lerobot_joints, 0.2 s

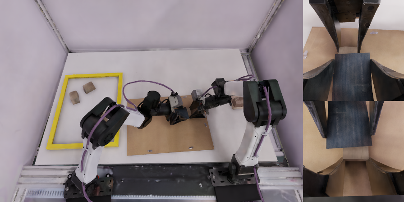R joints -1 115 62 -43 -62 -97, 310 -177 22, -5 88 -47, 100 5 0, 38. L joints -44 125 61 47 41 12, 299 -131 56, 6 -97 -22, -100 -6 -1, 65. Camera -98 30 856, 51 -1 -86, -7 -100 -3
{"right_j1.pos": -0.8, "right_j2.pos": 114.7, "right_j3.pos": 61.6, "right_j4.pos": -43.2, "right_j5.pos": -62.2, "right_j6.pos": -96.9, "right_grip.pos": 44, "left_j1.pos": -44.2, "left_j2.pos": 125.3, "left_j3.pos": 60.8, "left_j4.pos": 47.3, "left_j5.pos": 40.8, "left_j6.pos": 11.6, "left_grip.pos": 75}

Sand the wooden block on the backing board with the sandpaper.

{"right_j1.pos": 0.3, "right_j2.pos": 114.7, "right_j3.pos": 61.7, "right_j4.pos": -43.4, "right_j5.pos": -61.6, "right_j6.pos": -96.5, "right_grip.pos": 0, "left_j1.pos": -40.2, "left_j2.pos": 122.8, "left_j3.pos": 53.6, "left_j4.pos": 48.2, "left_j5.pos": 43.7, "left_j6.pos": 13.9, "left_grip.pos": 27}
